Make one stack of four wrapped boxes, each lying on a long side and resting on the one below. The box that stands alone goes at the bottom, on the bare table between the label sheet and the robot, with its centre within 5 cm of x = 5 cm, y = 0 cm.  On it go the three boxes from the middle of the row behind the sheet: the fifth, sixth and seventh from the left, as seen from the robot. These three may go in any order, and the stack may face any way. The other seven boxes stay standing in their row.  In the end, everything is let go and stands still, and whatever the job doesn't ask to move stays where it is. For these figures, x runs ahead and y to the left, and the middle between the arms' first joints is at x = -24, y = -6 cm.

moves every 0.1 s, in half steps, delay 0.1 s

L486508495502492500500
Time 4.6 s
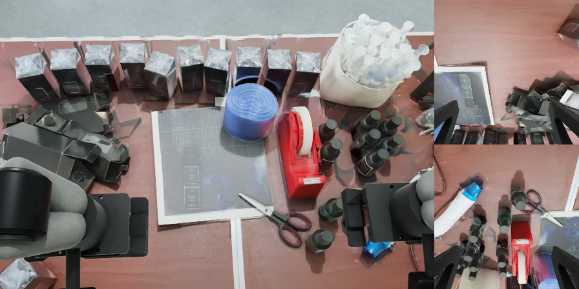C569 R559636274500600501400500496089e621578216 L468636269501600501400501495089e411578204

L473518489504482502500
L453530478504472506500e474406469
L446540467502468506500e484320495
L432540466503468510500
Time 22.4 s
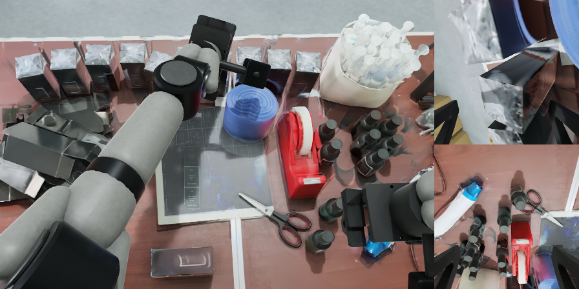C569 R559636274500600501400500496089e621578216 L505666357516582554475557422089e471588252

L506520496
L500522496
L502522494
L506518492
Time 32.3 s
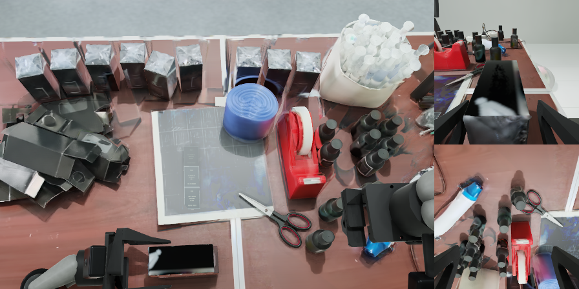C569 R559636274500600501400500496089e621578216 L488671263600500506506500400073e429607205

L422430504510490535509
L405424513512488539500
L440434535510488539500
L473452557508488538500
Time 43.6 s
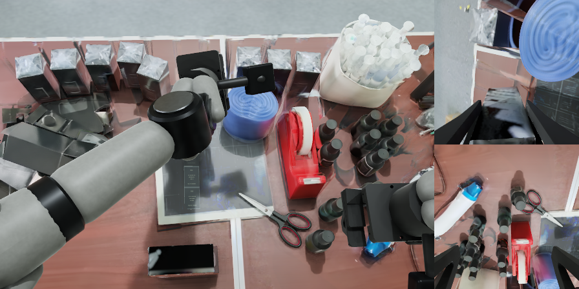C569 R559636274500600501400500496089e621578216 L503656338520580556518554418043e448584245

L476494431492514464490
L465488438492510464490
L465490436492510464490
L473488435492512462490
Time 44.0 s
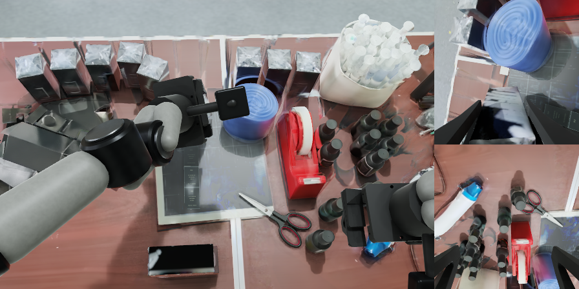C569 R559636274500600501400500496089e621578216 L501654325544575549522544413043e433583235

L476488431490514461490
L476492429490514463490
L476492431492512464490e461506442
L480488431492512462490e467508446
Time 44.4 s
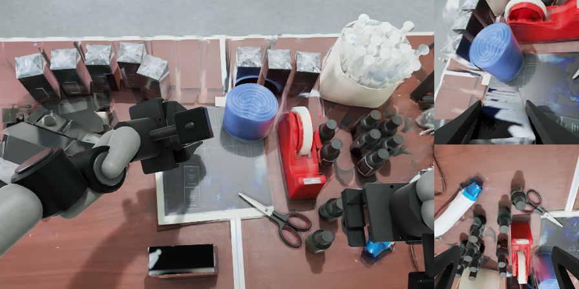C569 R559636274500600501400500496089e621578216 L497650313567561541524534409043e423582224

L482490427490514461490
L482492425490516463490
L477488433492514464490
L475488435492512464490
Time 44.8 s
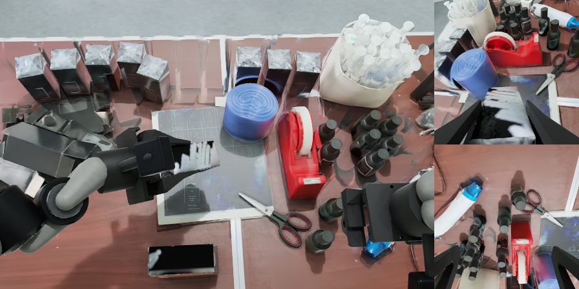C569 R559636274500600501400500496089e621578216 L496647300584544532523524406043e419583216

L475488435490512461490
L480490431490514461490
L480490431492514464490
L479488433492514464490
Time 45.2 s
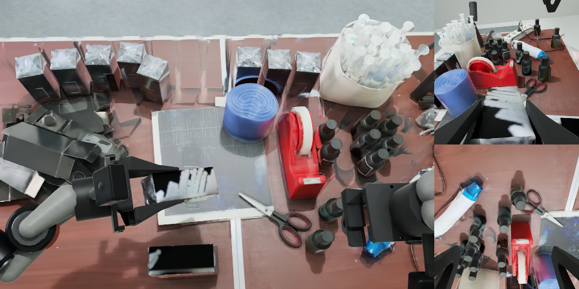C569 R559636274500600501400500496089e621578216 L492642287596517520518513402043e417586210

L479492433492514462490
L482498431492514462490
L493524434494512466490
L505538444495510472490
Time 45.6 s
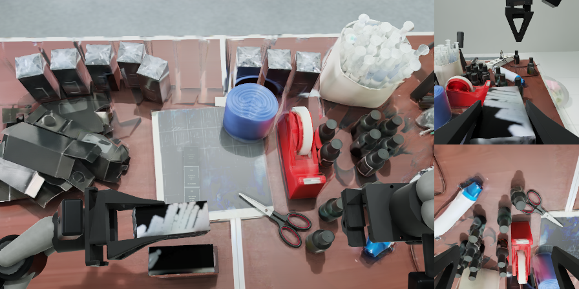C569 R559636274500600501400500496089e621578216 L487641273599494510511504401043e418591206

L514536457497508476490
L514530471499504482490
L511528485501502488490
L510522493500502492490
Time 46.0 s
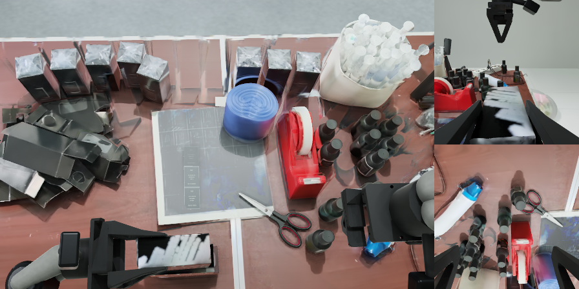C569 R559636274500600501400500496089e621578216 L488649265598481506506500400043e423601203

L512518493500502492490
L510514493502500494490
L508512494
L508510492500502494490
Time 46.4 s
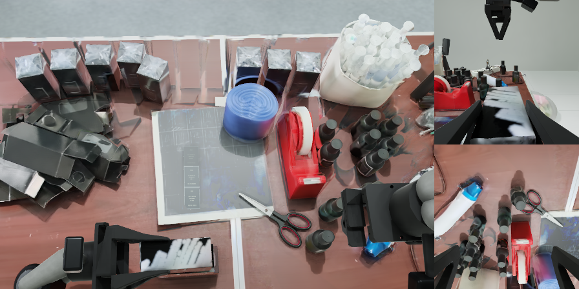C569 R559636274500600501400500496089e621578216 L488652264598479506506500400043e426605202

L508506494
L508506496
L508508496
L508510494
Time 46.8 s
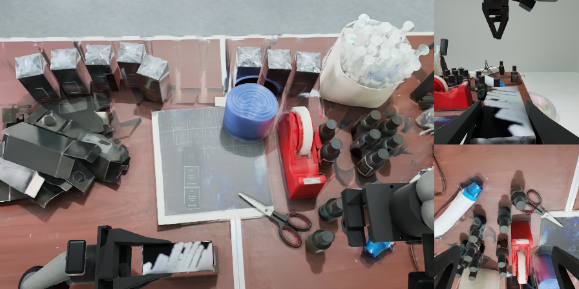C569 R559636274500600501400500496089e621578216 L489654263597478505505500400043e427607202

L506510492
L506508492
L506506492
L506506492
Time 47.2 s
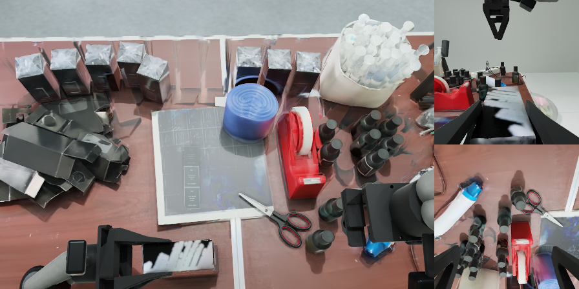C569 R559636274500600501400500496089e621578216 L489654264597477505506501400043e428608202

L506506494
L504506492
L504506494
L502504494
L502504496
L502504496
L500502496498500498540
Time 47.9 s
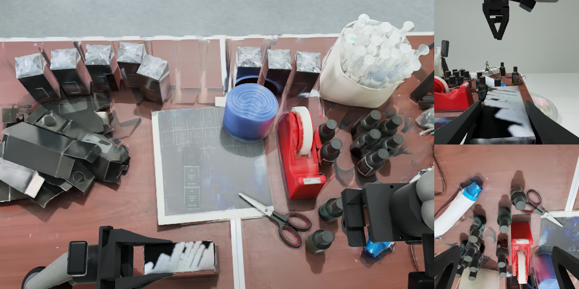C569 R559636274500600501400500496089e621578216 L489654264597476505506501400043e428608202

L498498496498500498540
L482482495501500512540
L466464500507500524524
L444452501512502539509
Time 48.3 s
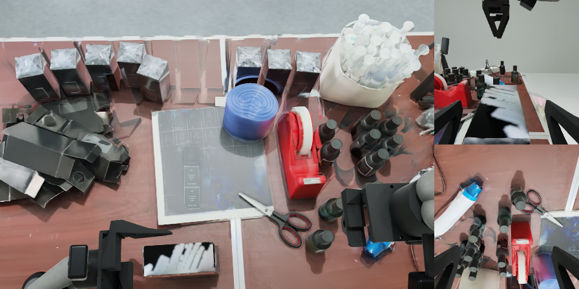C569 R559636274500600501400500496089e621578216 L489654262598480506506499400084e426605201

L434448505514500543500
L449452515514502543500
L462462528512500543500
L487472553510500541500
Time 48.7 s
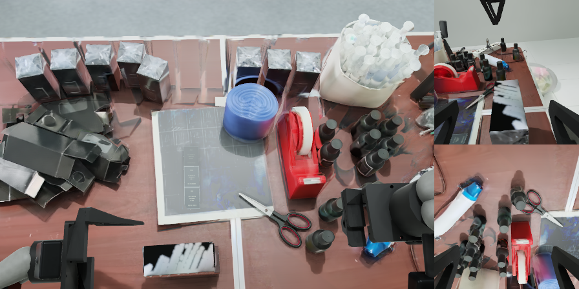C569 R559636274500600501400500496089e621578216 L480646264600507505505509401089e415587203

L498478568510500541500
L503484550509500524500
L503482550511500525500
L507490560510500533500
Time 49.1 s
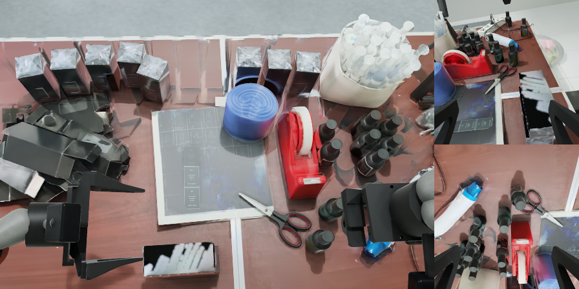C569 R559636274500600501400500496089e621578216 L479643274596529506502515401089e413577206

L507484550509500522500
L509476559513502523500
L509490565510500531500
L510488573514500537500
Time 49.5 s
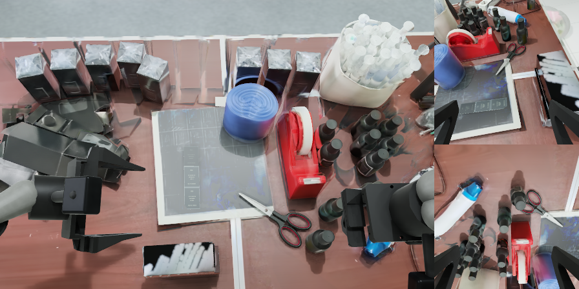C569 R559636274500600501400500496089e621578216 L479644282589545507499518402089e413574209

L508482579516502537500
L500490572516502537500
L498496568514502537500
L495498564514502537500
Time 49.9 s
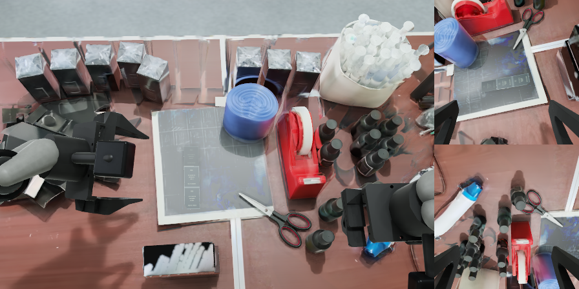C569 R559636274500600501400500496089e621578216 L478646297571570512492524403089e415572215

L497500562512504537500e516512531
L497502562512504537500e520514533
L499502562512502537500
L499502560512502537500
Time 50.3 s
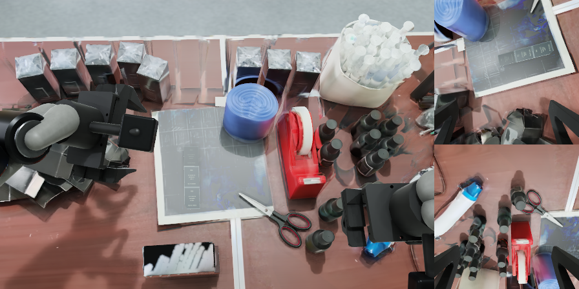C569 R559636274500600501400500496089e621578216 L475648309549585517484528405089e419574221

L497502562512502537500
L499506566510502539500
L504508570510502539500
L514504575510504533500
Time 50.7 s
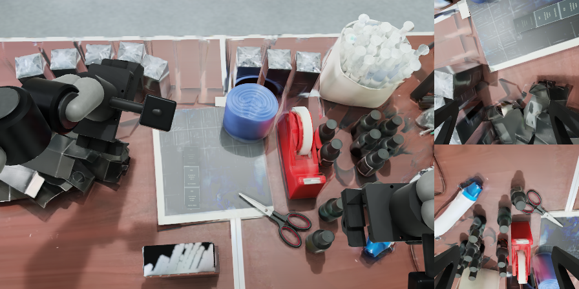C569 R559636274500600501400500496089e621578216 L471651321524594523477529407089e425576230

L518504575511504527500
L517504567507502522500
L521504553505502518500
L524500545505504514500
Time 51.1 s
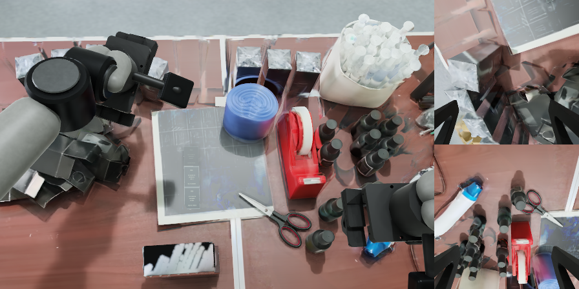C569 R559636274500600501400500496089e621578216 L471654334505596528471528409089e435579239

L520500539503504510500
L514498531502502508500
L515496527502502506500
L515490527504502504500e521508511
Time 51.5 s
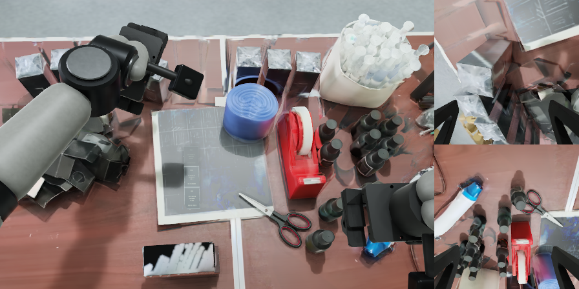C569 R559636274500600501400500496089e621578216 L472656340498596529469527409089e443580244

L513488523e518506509
L511492517502502502500
L507498512
L509494515502502502500
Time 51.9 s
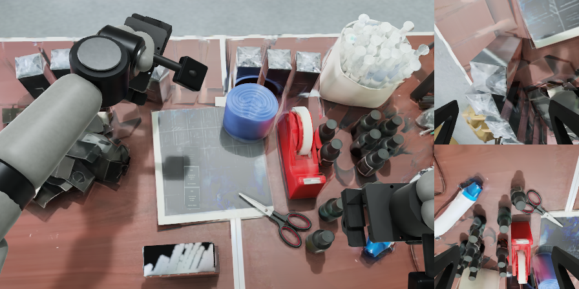C569 R559636274500600501400500496089e621578216 L473655344495595530468527409089e446581246

L511492515504502502500
L509490517
L507490512
L507486510
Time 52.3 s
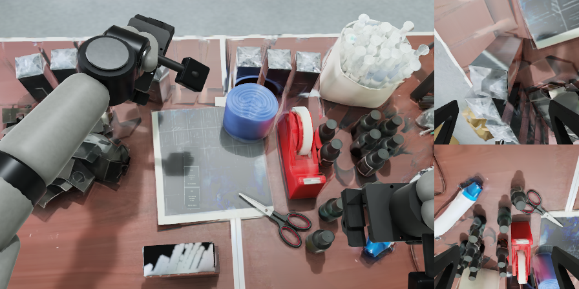C569 R559636274500600501400500496089e621578216 L473657345493595530467526409089e449582247

L507486510
L507486510
L507486510
L506488508
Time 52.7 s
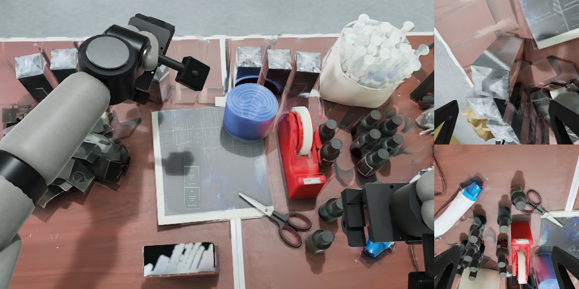C569 R559636274500600501400500496089e621578216 L474657345493595530467526409089e449582248

L504494504
hold
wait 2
L502518502
L504534504500498500500
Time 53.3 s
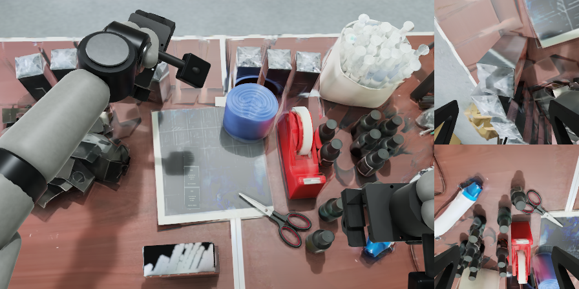C569 R559636274500600501400500496089e621578216 L474656346494595532466528410089e450582248

L506548502498496500500
L508552498498496500500
L510546499
L508532500498498500500
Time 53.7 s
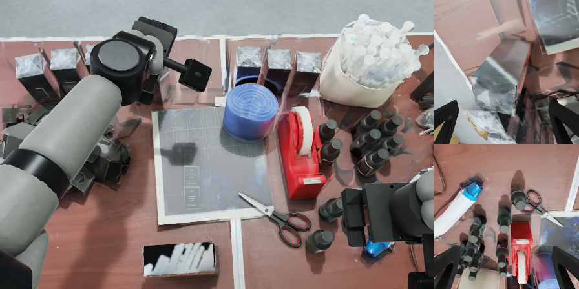C569 R559636274500600501400500496089e621578216 L474662348492594532468528410089e455584250

L504524500
L504520498
L502520496
L500520496
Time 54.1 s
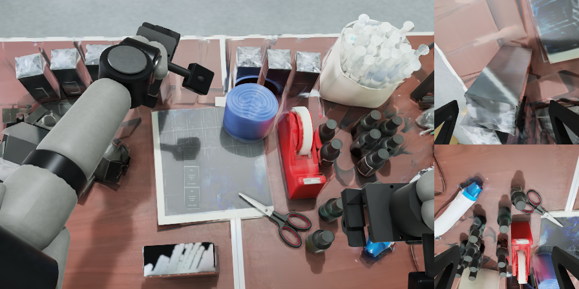C569 R559636274500600501400500496089e621578216 L475667349492594532468528409089e459585251

L498518496
L500516496
L502514496
L500514496
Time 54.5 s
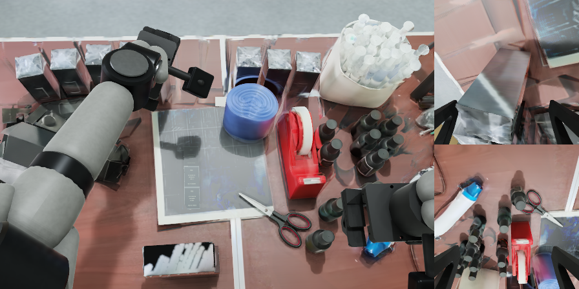C569 R559636274500600501400500496089e621578216 L475669348492594532468528409089e461585251

L500512498
L498508498
L500506496
L500504496
